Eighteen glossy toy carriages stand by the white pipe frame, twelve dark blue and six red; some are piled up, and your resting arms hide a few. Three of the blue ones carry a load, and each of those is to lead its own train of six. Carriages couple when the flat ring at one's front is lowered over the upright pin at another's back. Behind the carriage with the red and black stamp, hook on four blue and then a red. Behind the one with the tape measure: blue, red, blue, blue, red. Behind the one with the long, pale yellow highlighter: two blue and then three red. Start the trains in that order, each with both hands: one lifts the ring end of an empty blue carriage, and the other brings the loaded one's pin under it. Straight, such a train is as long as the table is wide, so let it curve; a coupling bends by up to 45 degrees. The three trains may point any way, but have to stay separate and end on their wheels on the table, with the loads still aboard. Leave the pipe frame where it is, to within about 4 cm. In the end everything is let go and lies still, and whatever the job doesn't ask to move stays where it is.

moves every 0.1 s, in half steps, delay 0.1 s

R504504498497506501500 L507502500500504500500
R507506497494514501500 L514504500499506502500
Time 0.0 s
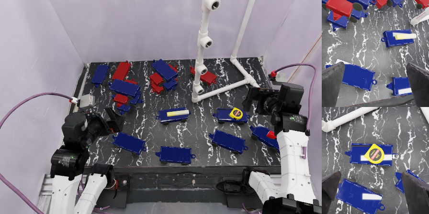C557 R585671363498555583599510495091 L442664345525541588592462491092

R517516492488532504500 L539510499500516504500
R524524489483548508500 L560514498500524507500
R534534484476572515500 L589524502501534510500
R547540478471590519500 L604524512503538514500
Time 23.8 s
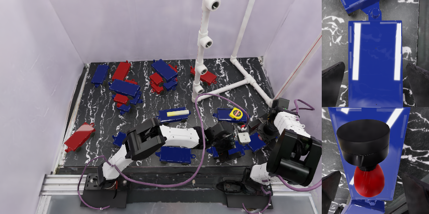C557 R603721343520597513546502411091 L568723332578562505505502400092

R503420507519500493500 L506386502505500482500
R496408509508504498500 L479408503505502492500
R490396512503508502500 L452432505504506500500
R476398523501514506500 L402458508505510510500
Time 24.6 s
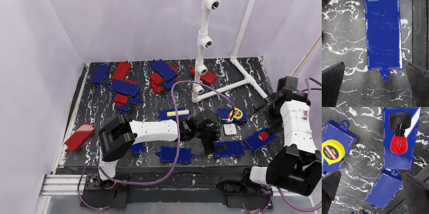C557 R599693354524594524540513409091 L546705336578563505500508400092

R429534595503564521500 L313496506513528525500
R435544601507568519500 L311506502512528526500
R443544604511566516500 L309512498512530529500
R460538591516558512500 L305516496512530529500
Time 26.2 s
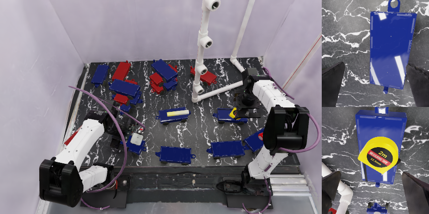C557 R582709378519597513491514402091 L449711344549587506464526410092

R504506498 L506532490484506499500
R503506495 L506522490487504499500
R502508494 L506514487488502497500
R503508492 L506508487491502496500
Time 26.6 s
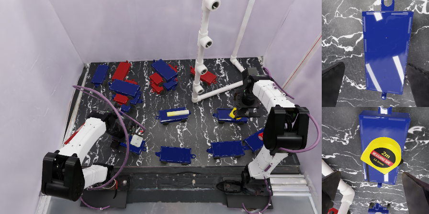C557 R582709379519597514491516402091 L449715344548588501461522410092

R503506492 L506508487491502496500
R500504496 L507508485491502496500
L507508485491502496500
L504508486489500498500
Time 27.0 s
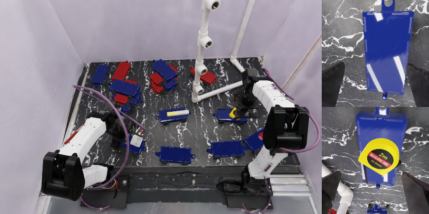C557 R582710378519597513490515402091 L449715344548588501461523411092

L503506488491500499500
L502504489493500500500
L500502493
L499500494
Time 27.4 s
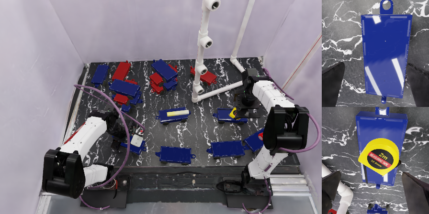C557 R582710378519597513490515402091 L450716344549587499461521410092

L499500494
L499500494
hold
hold
hold
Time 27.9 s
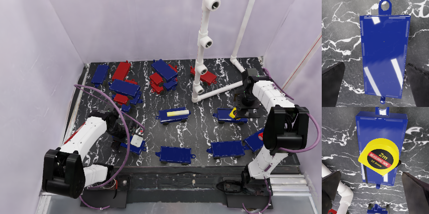C557 R582710378519597513490515402091 L450716343549587498461520410092

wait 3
R501512498496500500500 L498508499497500501500
R502524497491502499500 L499518494492500502500
R503540495486502500500 L498530492483500504500
R503550495486502500500 L498538492481500504500
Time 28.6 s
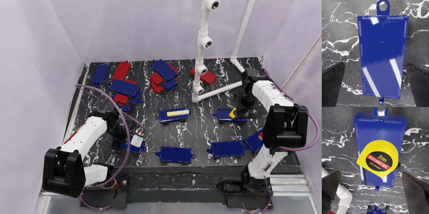C557 R583712378519598510490512401091 L450717342549587496461518410092

R502552497486500500500 L499540494481500504500
R501550498487500501500 L500538500483500504500
R501542503490500501500 L501534506489500502500
R501536503493500500500 L502530508492500502500
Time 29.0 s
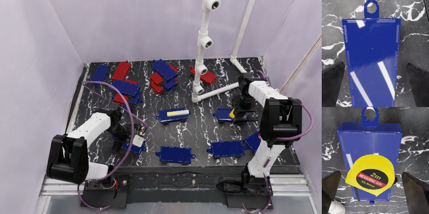C557 R583721376519598501490503401091 L449723340546587484461505408092

R500522504 L501520510
R501514506498500499500 L501514510500500500500
R501506506 L502508508
R502502504 L502504508
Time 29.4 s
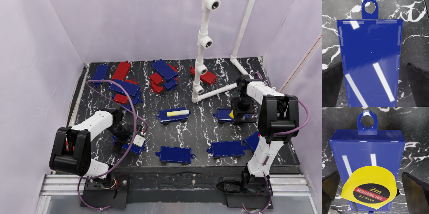C557 R583725376519598498490499401091 L449726340546587481461501408092

R501498506 L502504508
R501496506 L502504508
R501496506 L502504508
R501496506 L501502506
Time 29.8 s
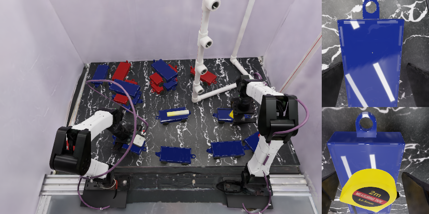C557 R583726376519598497490499401091 L449726340546587481461501408092

R501496506 L500502504
R500496507
R501496506
R501496506
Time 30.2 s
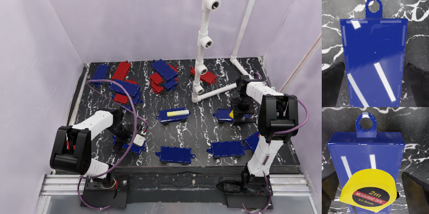C557 R583726376519598497490499401091 L449726341546587482461502408092

R501496506
R498496506
R498496506
R500496504
R501496506
R501496506
R500496504
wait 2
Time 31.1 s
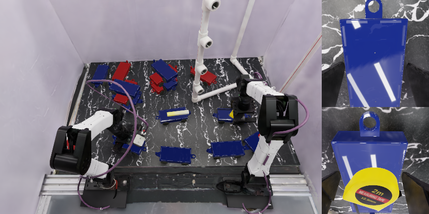C557 R583725377519598498490500401091 L449727341546587482461502408092

hold
R501500498500500500487
R501500498499500502487
R501500498499500502490
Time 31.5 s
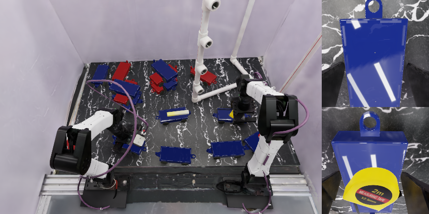C557 R583725377519598498490500401084 L449727341546587482461502408092

hold
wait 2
R498500499500500500493
R498500499500498500493
R498500499500498500495
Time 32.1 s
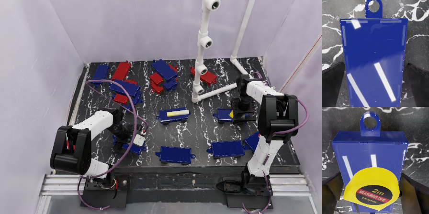C557 R583725377519598498489500401075 L449727341546587482461502408092

hold
hold
hold
R498500499500500500485 L500498500499500502467
R498500499500500500485 L500500500499500502467
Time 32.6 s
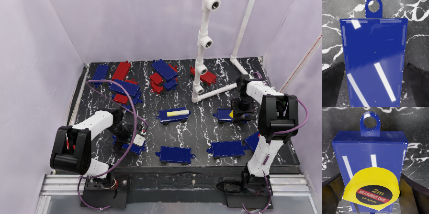C557 R583725377519598498490500401072 L449727341546587482461502408088

R498500499500500500488 L500500500499500502475
R498500499500500500488 L500498500499500502489
R501500498500500500488 L500498500499500502489
L500498500499500502489
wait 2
R498492499 L501492503504498500490
R498482499 L500484504508498498490
R498466499 L501468510517498496490
R502448501 L501452513525498495490
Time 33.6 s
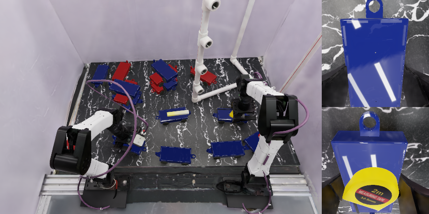C557 R583725377519598497490500401071 L449726341546587482461502408071

R503440495502494501490 L504436512524500496490
R505436489504488500490 L506426509517498496490
R506448468503476499490 L520416510508496498490
R510460454503466499490 L534408514504494498490
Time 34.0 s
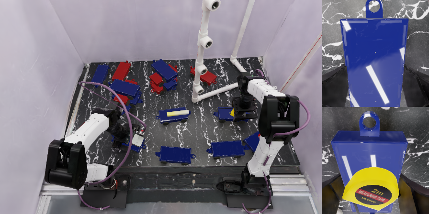C557 R583720376519598498492499400071 L450718342548587491461512409071

R513482442500460500490 L562410514502490497490
R514504433498458499490 L582416513499486494490
R513518447500460500490 L617436518497476493490
R509522463503464499490 L645450526494468491490
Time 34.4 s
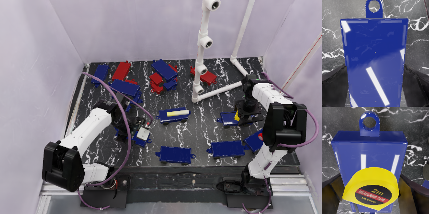C557 R585718368519598499508498400071 L459706343549587491461512409071

R504524486506474502490 L666472538495462490490
R503528499507482500490 L681482555499456487490
R501526506509490501490 L691484566505454482490
R500522507506494502490 L701480572507452478490
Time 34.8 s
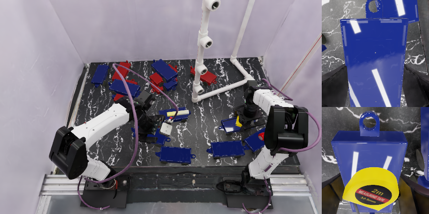C557 R586722364519598501519497402071 L481705343548587487470502405071

R500514504506496502490 L705476573511452476490
R500508504 L710472573511454472490
R498508499 L699474568511456472490
R498506496 L688476566511460472490
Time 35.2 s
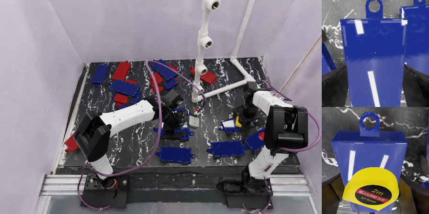C557 R586724365520598504521499402071 L508708348551586493486501401071

R498506496 L659490559513464473490
R498506496 L637500553513470473490
R497504498 L601512543513476475490
L579514539515482476490
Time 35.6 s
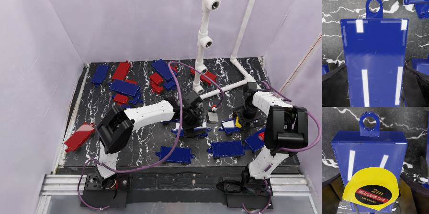C557 R586725364520598503521499402071 L527714352553585500499500400071

L560510536513488480490
L549510531512492484490
L539508525510494488490
L534506522510496488490
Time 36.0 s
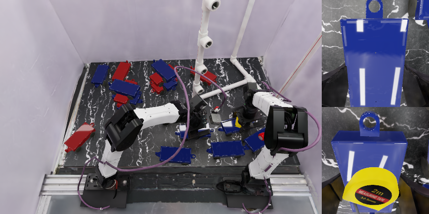C557 R586725364519598504522500402071 L531721353553585502504500400071

R494498498 L534490522511496486490
R488498497 L535478523512496484490
R477500495 L534474522514496483490
R471498493 L532474521512498484490
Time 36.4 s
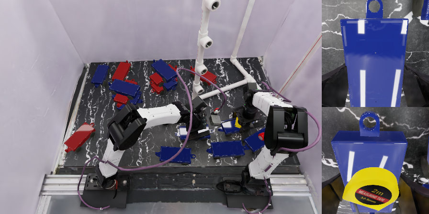C557 R586725364519598504522500402071 L531724354552586501504499400071

R464500493 L532474521512498484490
R464500493 L533474519512498484490
R472500496 L531476518512498484490
R476500497500506500490 L526478515509498487490
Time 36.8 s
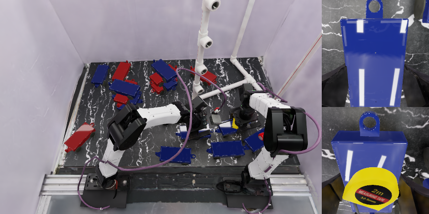C557 R581725363518598504524500403071 L532724354553585503505501400071

R485500497498508499490 L519480512506498490490
R489500498498506499490 L511486509504498493490
R494500498 L504488505
R495500497 L501490503
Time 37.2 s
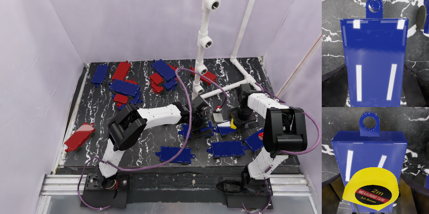C557 R580725363518598504523500403071 L535722356557582506506503400071

R495500497 L500492500
R494500498 L498494499
R495500497 L498494499
L498494499
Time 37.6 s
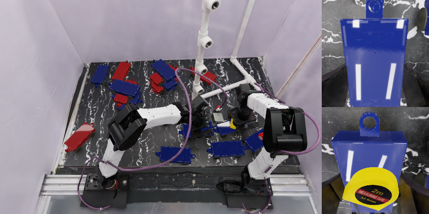C557 R579725363518598504522500403071 L535722356557582507506504400071

L498494499
L498494499
L498494499
L498496499
